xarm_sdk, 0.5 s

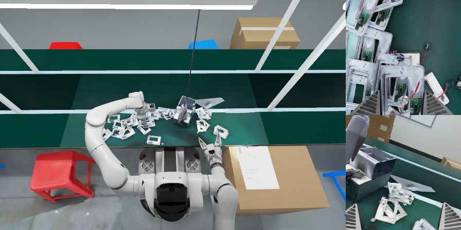R 367 -260 180, 93 0 -36, 13 -93 34, 119. L 555 187 67, 8 -4 -100, -98 -20 -7, 61. Camera -162 14 1359, 51 -3 -86, -2 -100 2
right.set_servo_cartesian([367.3, -260.4, 180.3, 136.6, -60.7, 47.3])
right.set_gripper_position(844)
left.set_servo_cartesian([554.7, 186.6, 66.8, -176.2, -3.1, -78.6])
left.set_gripper_position(434)

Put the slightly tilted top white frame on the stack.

left.set_servo_cartesian([435.6, 129.7, 59.4, -179.7, -0.6, -93.3])
left.set_gripper_position(406)
